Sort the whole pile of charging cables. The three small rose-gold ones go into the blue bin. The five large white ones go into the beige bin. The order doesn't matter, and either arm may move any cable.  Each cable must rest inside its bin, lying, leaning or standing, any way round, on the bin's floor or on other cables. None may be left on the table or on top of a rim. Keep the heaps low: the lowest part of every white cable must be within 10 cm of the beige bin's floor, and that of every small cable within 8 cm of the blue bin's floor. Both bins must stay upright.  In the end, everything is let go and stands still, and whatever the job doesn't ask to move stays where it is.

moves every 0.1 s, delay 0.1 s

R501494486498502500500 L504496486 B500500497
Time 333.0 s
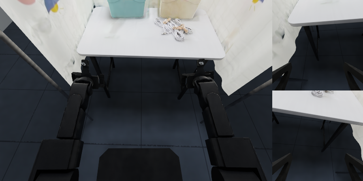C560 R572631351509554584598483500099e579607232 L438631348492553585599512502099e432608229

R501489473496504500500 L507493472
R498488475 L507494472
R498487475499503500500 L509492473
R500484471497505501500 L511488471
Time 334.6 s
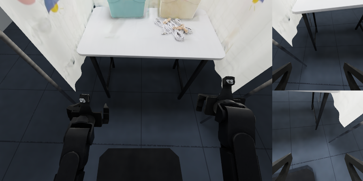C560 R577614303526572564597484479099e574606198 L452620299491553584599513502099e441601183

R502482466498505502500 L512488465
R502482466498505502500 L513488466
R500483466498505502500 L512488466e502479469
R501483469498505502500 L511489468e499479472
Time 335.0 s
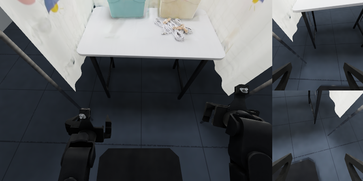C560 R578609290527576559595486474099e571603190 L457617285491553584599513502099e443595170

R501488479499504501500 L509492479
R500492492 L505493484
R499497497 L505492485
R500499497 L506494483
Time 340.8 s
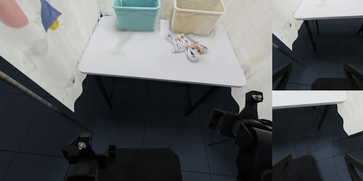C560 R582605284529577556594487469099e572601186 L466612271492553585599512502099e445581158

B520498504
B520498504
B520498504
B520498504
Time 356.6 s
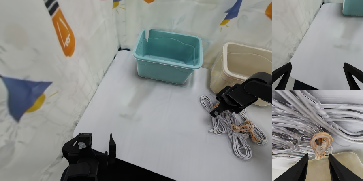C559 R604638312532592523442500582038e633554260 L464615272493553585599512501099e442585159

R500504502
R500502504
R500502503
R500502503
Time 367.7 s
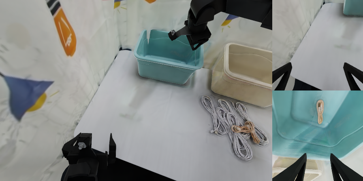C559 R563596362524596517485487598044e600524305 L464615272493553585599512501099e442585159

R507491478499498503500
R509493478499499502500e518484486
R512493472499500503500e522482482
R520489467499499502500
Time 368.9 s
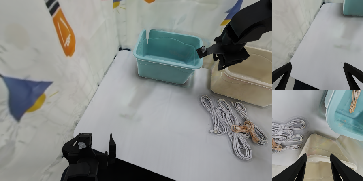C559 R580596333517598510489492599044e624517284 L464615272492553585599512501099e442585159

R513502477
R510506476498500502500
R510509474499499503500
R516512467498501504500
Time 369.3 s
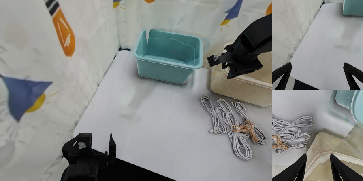C559 R586598324514599509490493599044e631517275 L464615272492553585599512501099e442585159

R512507475498502502500
R509506479499500502500
R509511476499499503500
R516516467498501503500
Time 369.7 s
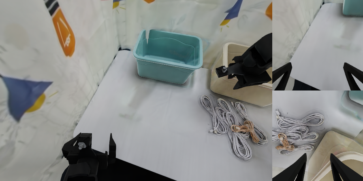C559 R592603315511599507492494599044e636519267 L464615272492553585599512501099e442585159

R512509477498501502500
R509508478498501502500
R510511476499500504500
R515515467498501503500
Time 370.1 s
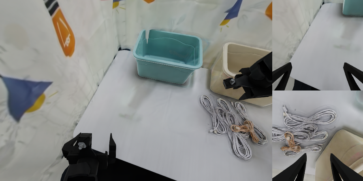C559 R597608306508600505493496600044e639520260 L464615272492553585599512501099e442585159

R512508477
R508508479499501503500
R510512475499500504500
R516515467497502502500
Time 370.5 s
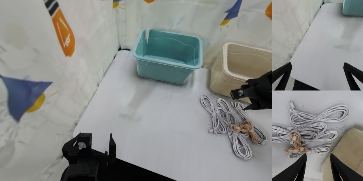C559 R602613298504600504494496600044e642520253 L464615272492553585599512501099e442585159

R511510475498502501500
R505507482498500502500
R505506484
R508507483499501501500
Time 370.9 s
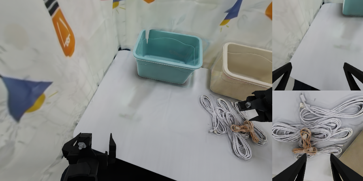C559 R607618290502600502496498600044e643520247 L464615272493553585599512501099e442585159

R506505484
R504503487499500502500
R501502489
R503502491
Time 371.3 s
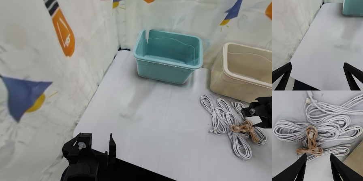C559 R610621286501600501496499600044e644520244 L464615272493553585599512501099e442585159

R503502490
R503502491
R503502490499501501500
R500500493
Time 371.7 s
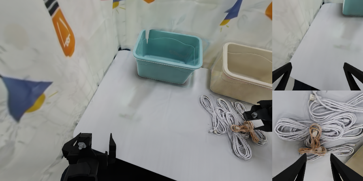C559 R611622284501600501496499600044e644519243 L464615272493553585599512501099e442585159

R501499496
R500498498
R500498498
R500498498
R500498498
R500498498
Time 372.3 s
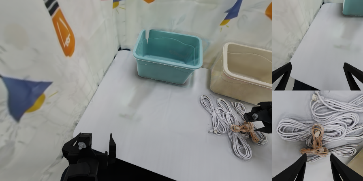C559 R611623282500600500497500600044e644519243 L464615272493553585599512501099e442585159

R499499499
R498499500
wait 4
R498514500500501500500
R496528499500503500500
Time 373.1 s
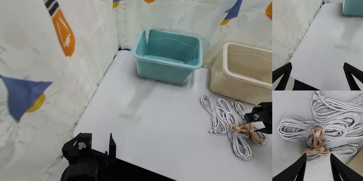C559 R611623282500600501498499600044e644520243 L464615272493553585599512501099e442585159

R497533495
R500530499
R504525503
R504524501
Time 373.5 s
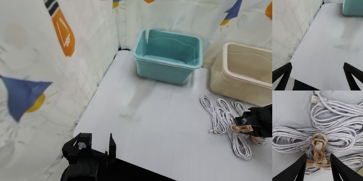C559 R609633281499600501500499600044e643524248 L464615272493553585599512501099e442585159

R503516500
R503508502
R503504502
R503503502
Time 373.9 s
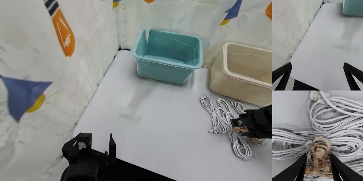C559 R610637281499600500500500600044e642526251 L464615272493553585599512501099e442585159

R503503502
R503503502
R502503502500500500460
R501502501500500500460
R501501497499500499470
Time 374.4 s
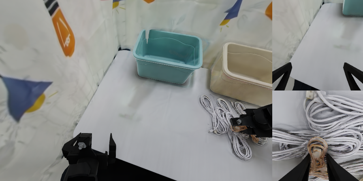C559 R610638282499600501500499600025e642527252 L464615272493553585599512501099e442585159

R499501497499500500481
R499501498499500501481
R499500498500500501481
R500487499
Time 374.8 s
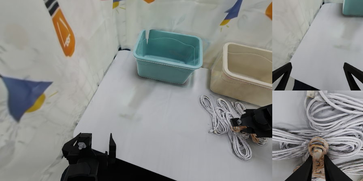C559 R610638282499600500500500600020e642526251 L464615272493553585599512501099e442585159

R499473499
R498458502501505501490
R499451508504509501490
R499447512506513501490
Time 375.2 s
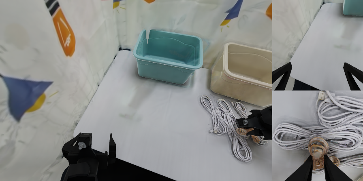C559 R611630278500600495504505600020e644522246 L464615272493553585599512501099e442585159

R497444509505517501490
R499462509505509500490
R498483509505501501490
R497493506
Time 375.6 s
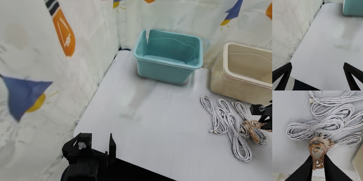C559 R611615279500600497522503598020e645516236 L464615272493553585599512501099e442585159

R498494506
R498494506
R498494506
R498494505
R498496504
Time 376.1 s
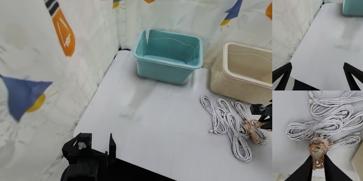C559 R611615280500600498521502598020e645516236 L464615272493553585599512501099e442585159

R499498502
hold
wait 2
R493493512
R485488523
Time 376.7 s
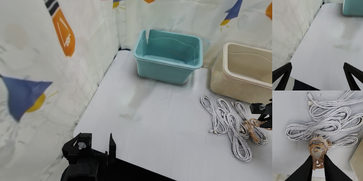C559 R610614281499600498521502598020e645516236 L464615272493553585599512501099e442585159

R481488528
R479489529501499500490
R482488529
R480487533
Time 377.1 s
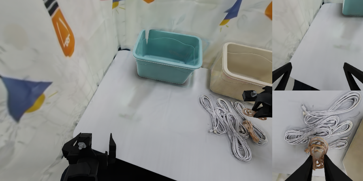C559 R603608289500600498521502598020e644517242 L464615272493553585599512501099e442585159

R487492525
R488492524
R486490526500502500490
R481487536
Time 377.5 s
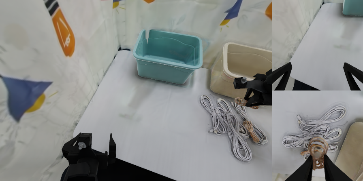C559 R597605297500600498521502598020e643518249 L464615272493553585599512501099e442585159

R486491526
R488492525
R486490526499503500490
R481487535
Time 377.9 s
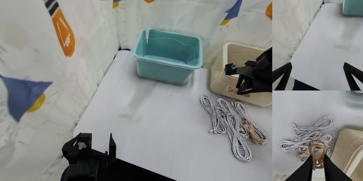C559 R590599307499600499522501598020e640519259 L464615272493553585599512501099e442585159

R486490527
R488492526
R486491528
R480489535
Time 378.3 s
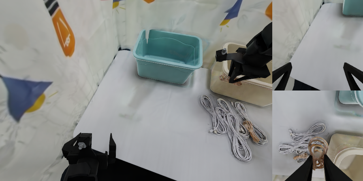C559 R584595317499600499522501597020e636519268 L464615272493553585599512501099e442585159

R485491526
R487494526
R485495529
R479493536501502499490
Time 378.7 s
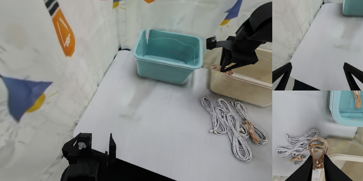C559 R577592327499600499522501597020e630518277 L464615272493553585599512501099e442585159

R483494527
R486497526e480490523
R485500529e475489526
R482499535
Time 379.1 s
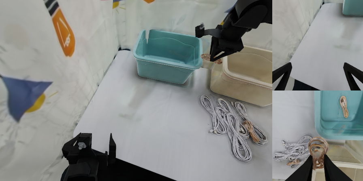C559 R570589338499600501523499597019e623516286 L464615272493553585599512501099e442585159

R485502524
R488505524
R486506528499503500490
R480508533499503500490e464497528
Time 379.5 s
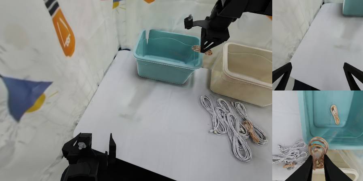C559 R563588348499600502523498597019e614515295 L464615272493553585599512501099e442585159

R484507523e471495521
R492514521499502497490
R491521523
R489530525
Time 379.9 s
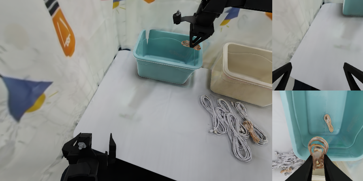C559 R556590357498600502524498597019e603515303 L464615272493553585599512501099e442585159

R491528513
R499532505
R504537502
R506546499498502498490
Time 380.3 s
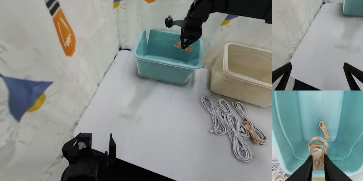C559 R551598363498600503524498597019e596519307 L464615272493553585599512501099e442585159

R500538496497501498490
R499534497
R500536501
R502542499
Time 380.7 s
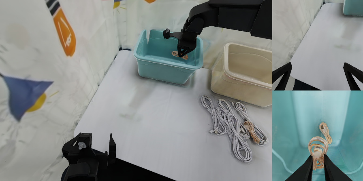C559 R552612364498600503525498597019e592527309 L464615272493553585599512501099e442585159

R502538495e491526502
R502531496e492522501
R500525500
R500522500
